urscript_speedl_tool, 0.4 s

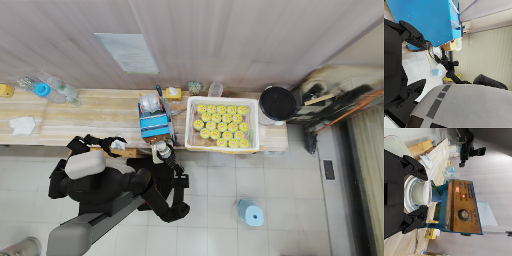R -267 1259 131, -62 7 78, 78 0 62, 84. L -503 1142 91, 90 31 -30, -32 0 -95, 92. Camera 1456, -1 98 22, 100 1 0

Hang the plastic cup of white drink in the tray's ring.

speedl(in_tool([0.003, 0.000, 0.000, 0.00, 0.00, 0.00]), a=5) # right
rq_move(1) # right
speedl(in_tool([0.000, 0.000, 0.000, 0.00, 0.00, 0.00]), a=5) # left
rq_move(1) # left
